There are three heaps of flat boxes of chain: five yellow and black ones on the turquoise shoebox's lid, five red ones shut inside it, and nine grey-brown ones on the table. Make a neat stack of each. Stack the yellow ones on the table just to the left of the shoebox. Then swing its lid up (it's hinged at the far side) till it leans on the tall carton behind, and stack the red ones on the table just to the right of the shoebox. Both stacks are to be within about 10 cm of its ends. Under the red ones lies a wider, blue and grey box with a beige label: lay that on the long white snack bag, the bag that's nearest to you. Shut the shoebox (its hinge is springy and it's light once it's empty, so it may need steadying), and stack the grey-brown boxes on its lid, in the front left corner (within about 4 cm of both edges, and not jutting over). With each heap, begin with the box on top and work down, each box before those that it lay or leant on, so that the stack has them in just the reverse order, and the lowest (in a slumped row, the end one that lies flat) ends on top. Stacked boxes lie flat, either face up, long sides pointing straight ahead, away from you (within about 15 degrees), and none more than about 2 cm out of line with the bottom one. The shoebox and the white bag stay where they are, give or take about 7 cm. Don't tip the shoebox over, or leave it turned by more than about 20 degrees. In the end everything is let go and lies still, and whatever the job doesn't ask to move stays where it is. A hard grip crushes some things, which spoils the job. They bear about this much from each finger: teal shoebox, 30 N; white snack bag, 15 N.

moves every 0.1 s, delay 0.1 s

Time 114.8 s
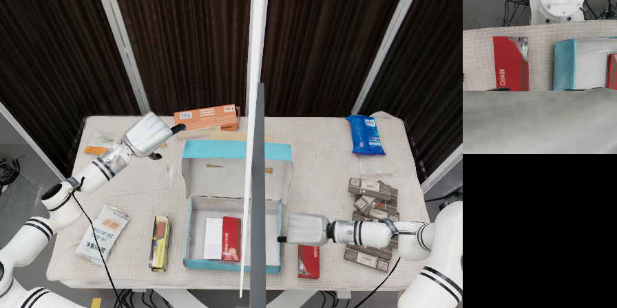C561 R537762332492599485401494509072e598662302 L454718385542587525567452556087e387679286

R463497508502499503500
R463498508501499503500
R463499508501499503500
R463501508501499503500
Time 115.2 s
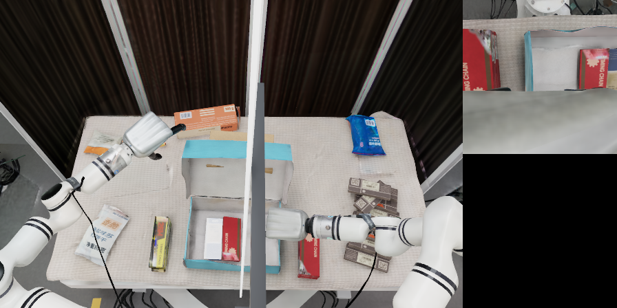C561 R522761336488599487401489508072e594665306 L454718385542587525567452556087e387679286

R463503508501499503500
R464506508502498503500
R465509508501498503500
R467515507501499503500
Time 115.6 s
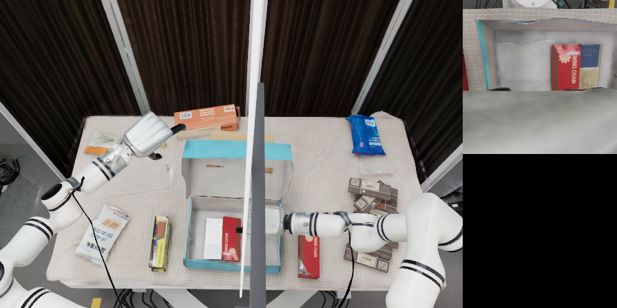C561 R510763339485598489401486506072e590671310 L454718385542587525567452556087e387679286

R468518507
R481512503
R486513503501499502500
R489518504
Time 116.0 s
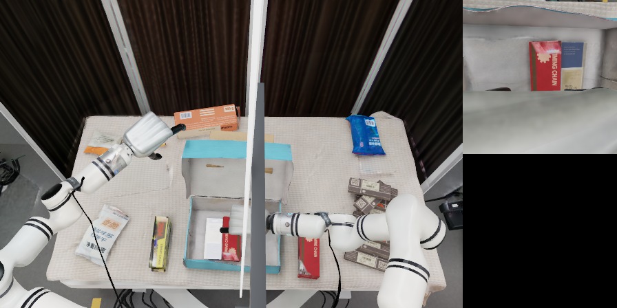C561 R500769341482598490402483505072e584681313 L454718385542587525567452556087e387679286

R488520501501499502500
R493511501
R497510501
R498510501
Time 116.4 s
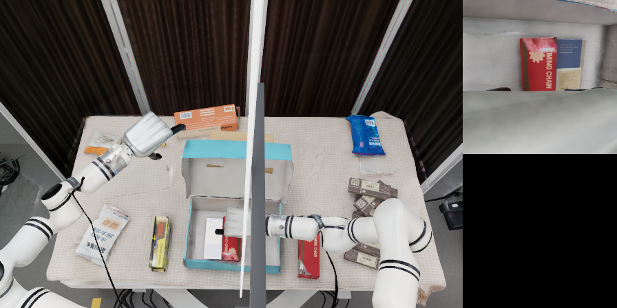C561 R497775342481598491402481504072e581687313 L454718385542587525567452556087e387679286

R498511500500500501500
R498509500
R499508500
R499507500500499501500
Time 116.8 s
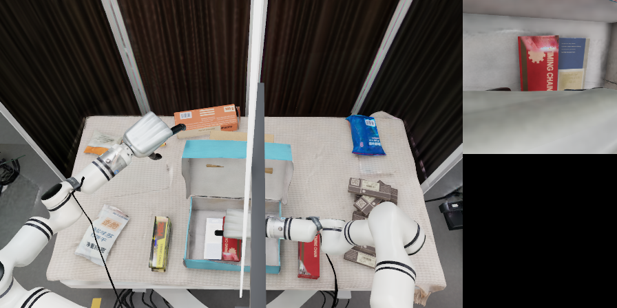C561 R496779342480598491402480504072e580691313 L454718385542587525567452556087e387679286

R499507501
R499508501
R499504500
hold
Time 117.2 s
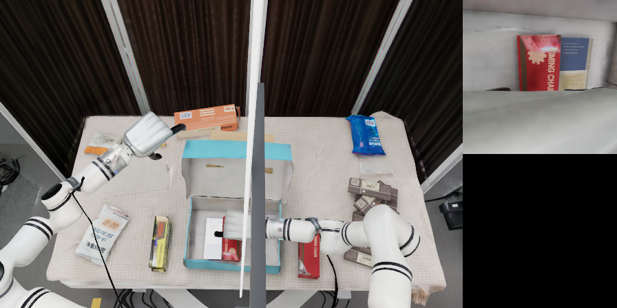C561 R496782342480597491402480503072e578693313 L454718385542587525567452556087e387679286

hold
hold
R498509500
R496518500
R495523499
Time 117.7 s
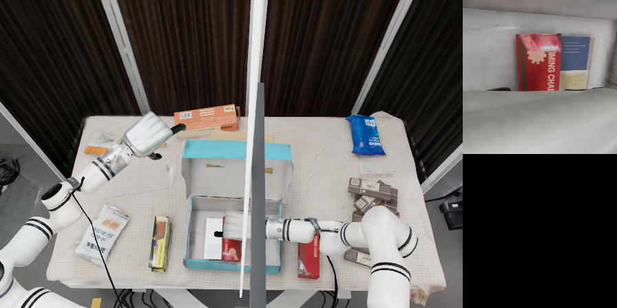C561 R495785342479597491402480503072e577696313 L454718385542587525567452556087e387679286

R495521499
R497512499501500501460
R499504499501500501460
R500500500500500500480
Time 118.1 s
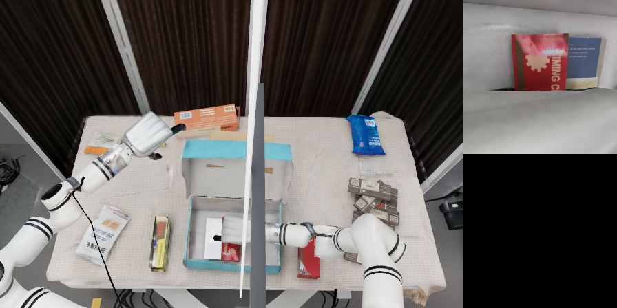C561 R494790342479597491402479503054e574702311 L454718385542587525567452556087e387679286

R499500501500500500483
R499499501500500500483
R500499501500500500483
R500482500
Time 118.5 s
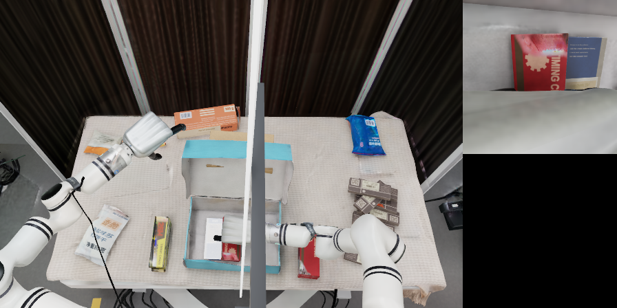C561 R494790342479597491402479503054e575699312 L454718385542587525567452556087e387679286

R500465500
R501452503501501499490
R504451503501502497490
R513459499500502497490
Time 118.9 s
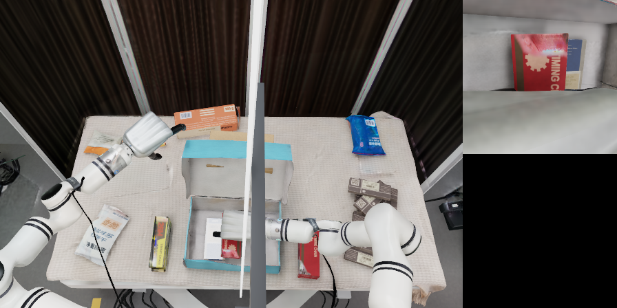C561 R494775341481598492402481504054e581688313 L454718385542587525567452556087e387679286

R522469498500501497490
R530480496500501497490
R533485495500502497490
R534491494500502497490
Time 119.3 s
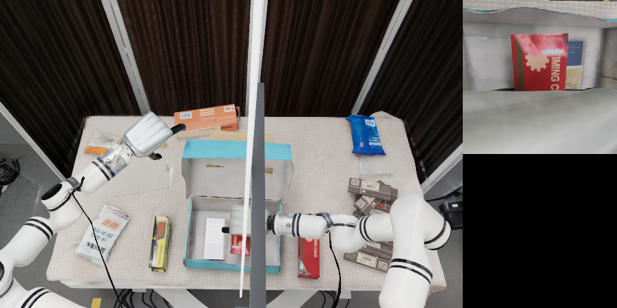C561 R504765339485598491401485506054e588675311 L454718385542587525567452556087e387679286

R534493494500501497490
R535495493500501497490
R535496493500502498490
R536498493500502498490
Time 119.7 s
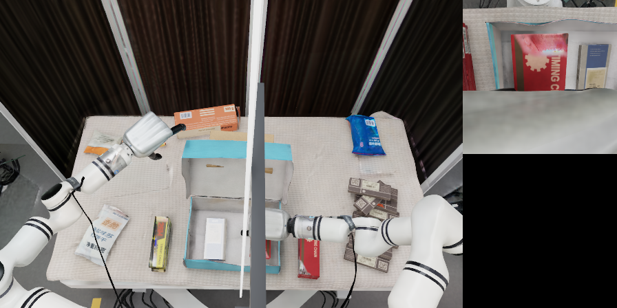C561 R518763336488599492401489507054e594668307 L454718385542587525567452556087e387679286

R536499493500501497490
R535500493500501497490
R534500493500502497490
R535502492500502497490
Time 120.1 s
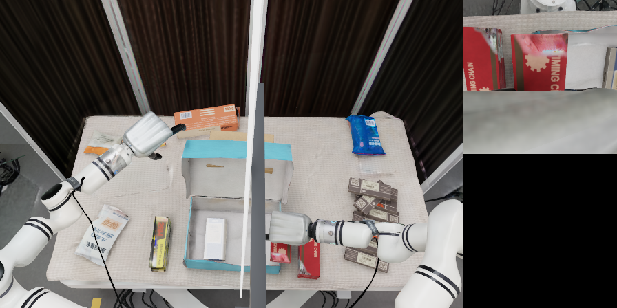C561 R532763333493599492401493509054e599664302 L454718385542587525567452556087e387679286

R535502492
R535504493499501498490
R535506494500502497490
R529513495500502497490
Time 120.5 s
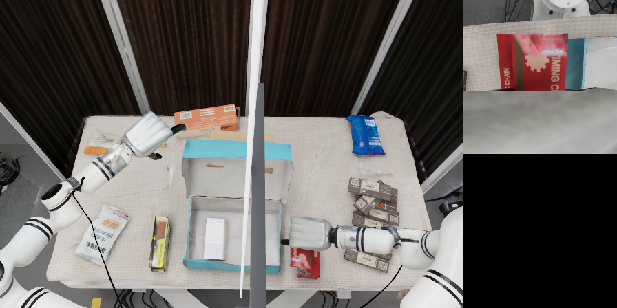C561 R544765330495600491401496510054e602663298 L454718385542587525567452556087e387679286

R521517495500501497490
R512514497
R504513498
R501514499
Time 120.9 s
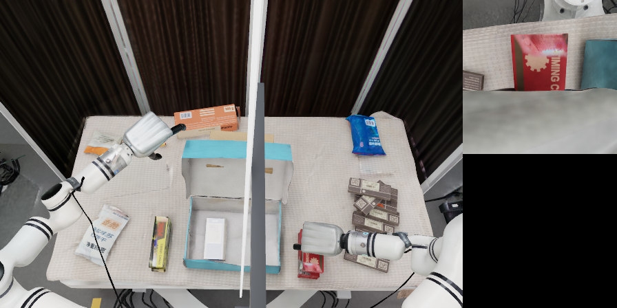C561 R551770329499600492401500511054e604666297 L454718385542587525567452556087e387679286

R499513499
R499509500500501500490
R499507500
R500508500
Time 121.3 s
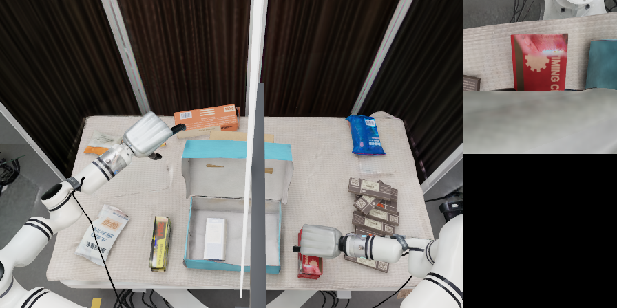C561 R551775328499600492401500512054e604670298 L454718385542587525567452556087e387679286

R500508501
R500508501
R499507500
R499504500
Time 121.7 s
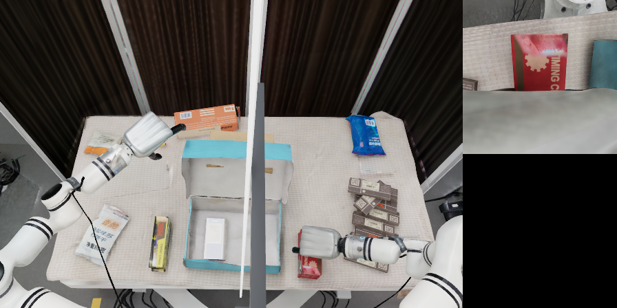C561 R552778328499600492401500512054e604673298 L454718385542587525567452556087e387679286

hold
hold
hold
hold
R500500500500500500523 L505490493500502502500
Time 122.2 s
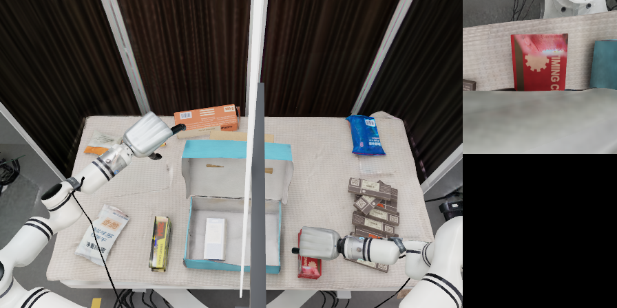C561 R551779329499600492401500512054e604674298 L454718385542587525567452556087e387678286

R500500500500500500523 L510481486499505504500
R500500500500500500514 L515482478499507505500
R500500500500500500505 L516490474499507505500
L518497471499506505500
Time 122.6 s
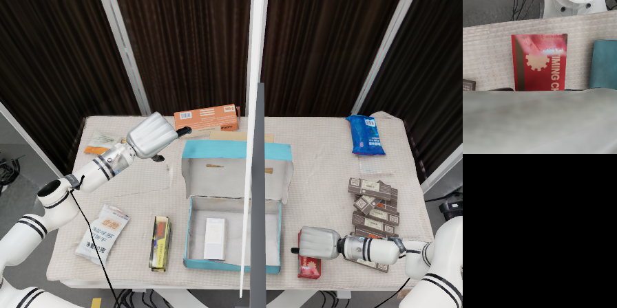C561 R551779329499600492401500512065e604674298 L459712378539590521574456551087e386671284

L517500472499506505500
R502485500 L517503472499506505500
R504470500 L516507473499506505500
R504476501 L510505484500504503500
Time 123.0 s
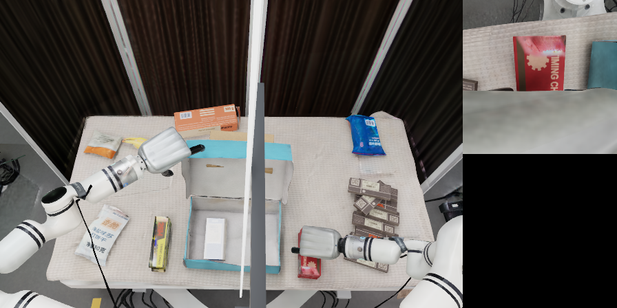C561 R552773328498600491401499512066e604670297 L467713365534592516582462544087e386665281

R508478500 L507507488500503503500
R513472498 L508511485499503504500
R515467501 L511512482499504503500
R514470501 L511517482499505504500
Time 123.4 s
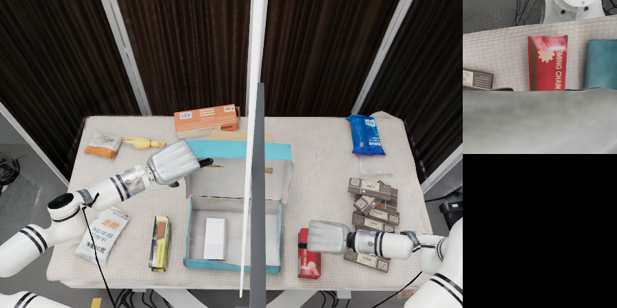C561 R556763328498600491401499512066e604660294 L471716359531594514585465540087e385665281

R512472500 L513523480499506505500
R507483500 L514528481499507505500
R503494500 L512529483499507504500
L510531485499507505500
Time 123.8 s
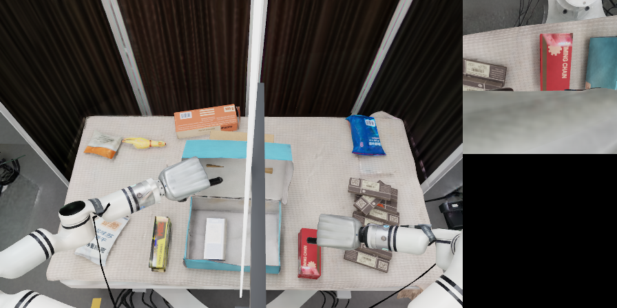C561 R559756329498600492401500512066e604653292 L476727352526596511590472532087e386668283

L509532487499507505500
L508533489499507505500
L507534490499506505500
L507534491499507504500
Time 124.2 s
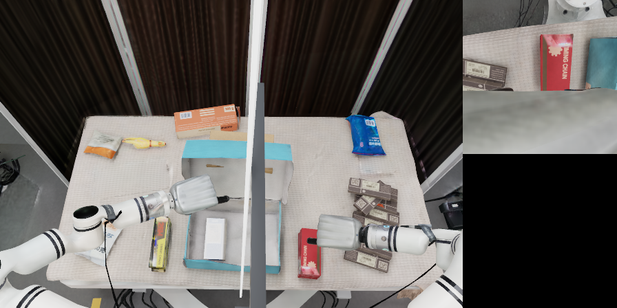C561 R559756328499600492401500512066e604653292 L479740347520598507595479524087e388673287

L505534493499507504500
L504534494499507505500
L505534493499507505500
L505535494499507505500
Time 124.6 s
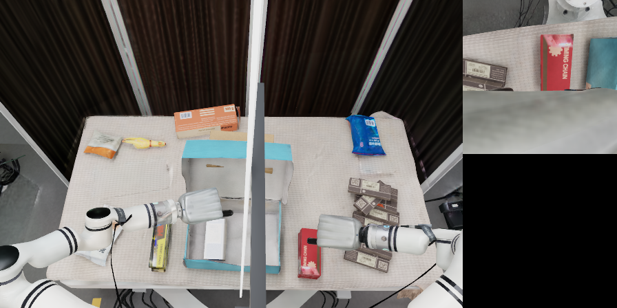C561 R559756328499600492401500512066e604653292 L480754345514599504598485515087e391679293

L504536495498507505500
L504535496499507505500
L504535496499507504500
L503532496499507504500
